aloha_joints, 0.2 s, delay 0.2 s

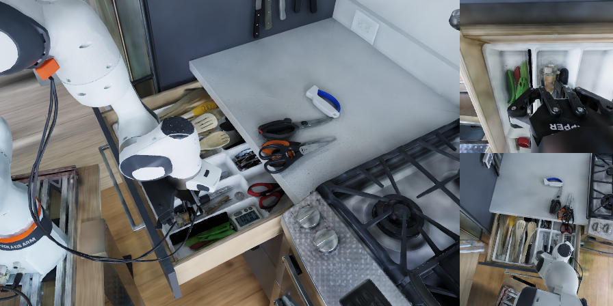R joints 4 13 1 -157 6 171 -17, 389 27 -116, 0 0 -100, -28 96 0, 35. Camera 376 -559 798, 14 64 -75, 98 -21 0
[0.073, 0.221, 0.017, -2.732, 0.104, 2.977, -0.305, 0.40]

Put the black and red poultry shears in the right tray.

[0.082, 0.134, 0.003, -2.746, 0.086, 2.902, -0.289, 0.40]
